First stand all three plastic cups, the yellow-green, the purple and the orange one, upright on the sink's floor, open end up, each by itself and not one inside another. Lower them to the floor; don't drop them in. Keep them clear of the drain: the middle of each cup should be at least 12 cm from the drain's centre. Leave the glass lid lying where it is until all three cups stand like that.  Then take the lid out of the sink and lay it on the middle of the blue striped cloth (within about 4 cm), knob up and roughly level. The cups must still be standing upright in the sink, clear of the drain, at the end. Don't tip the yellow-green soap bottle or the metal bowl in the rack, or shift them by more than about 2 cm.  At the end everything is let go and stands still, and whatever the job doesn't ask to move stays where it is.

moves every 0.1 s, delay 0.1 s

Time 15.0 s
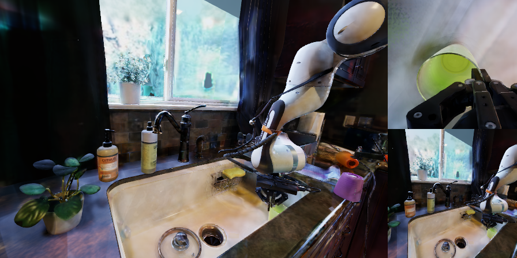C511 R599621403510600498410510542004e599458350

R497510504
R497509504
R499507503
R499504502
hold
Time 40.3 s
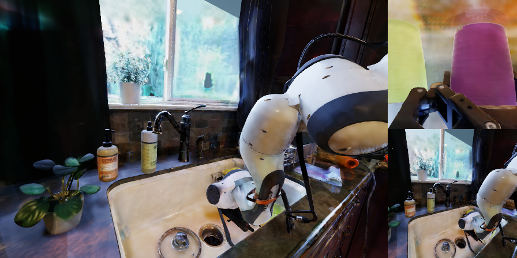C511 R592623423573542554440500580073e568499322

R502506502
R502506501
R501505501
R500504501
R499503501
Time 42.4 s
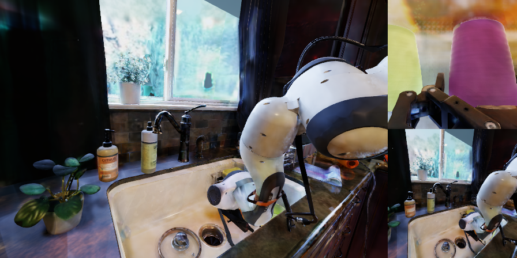C511 R592625424571543556439500579088e568500322

R505494499
R504494499
R503494499
R502494499
R501494499
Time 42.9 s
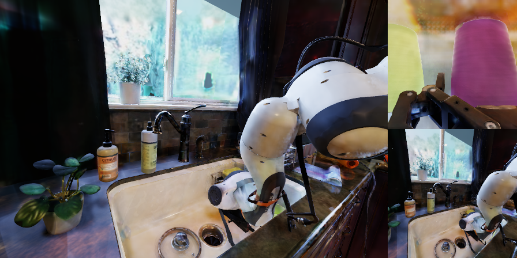C511 R593625424572542555439500579088e568500322

R500495499
R489486491
R479478483
R466466473499500501500
R457459465498500502500
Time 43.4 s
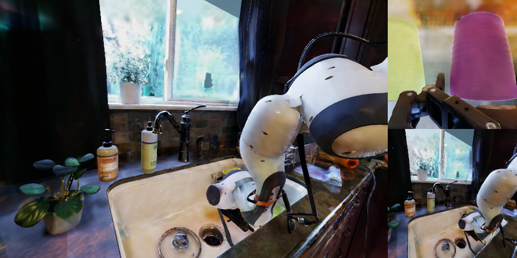C511 R591622424572541556439500579088e568499320

R466446466494500505500
R478436469490499508500
R503428482488498510500e532409488
R522423493486498511500e544402495
R532425499485496513500
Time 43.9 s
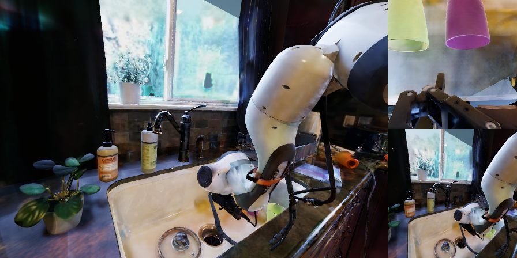C511 R579600415568546557437498577088e573478311

R535429500484495514500
R534431498484494514500
R530431496484494515500
R527431495484493515500
R525432496483493516500
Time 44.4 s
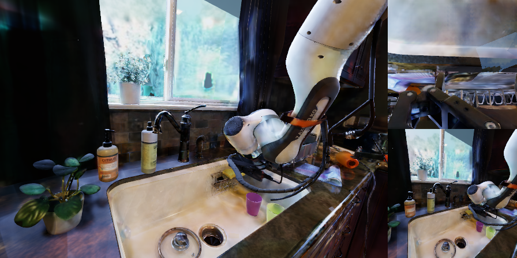C511 R593571420560560553434500575088e594448313

R525438496484494516500
R520456494486495513500
R515462494485496515500
R506471495487496515500
R518462503487496516500
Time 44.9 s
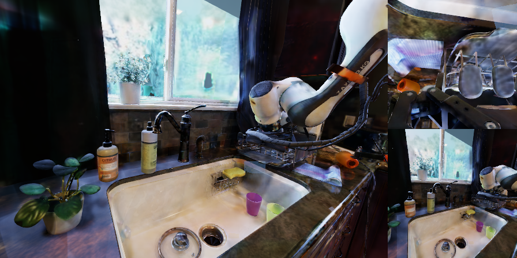C511 R605552421553570548430504571088e633429322

R532455512487496517500
R543455517489496515500
R547459519491496514500
R545465517493496512500
R545473516494496510500
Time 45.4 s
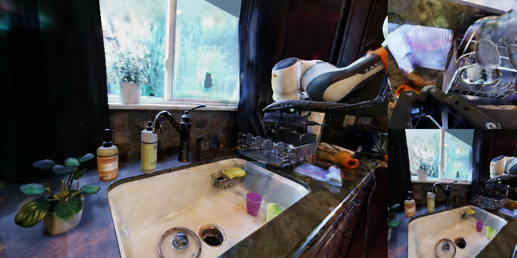C511 R617541423541583538426505567088e673433330

R546477516494497508500
R547480517495497507500
R549484519495497506500
R551486520495497506500
R553489521495497506500
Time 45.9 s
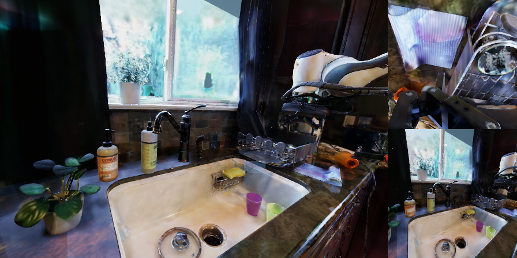C511 R630537427531589532423504564088e692441325

R554490523495498506500
R555490524494498506500
R554490525494498506500
R554490525494498506500
R554491523493499506500
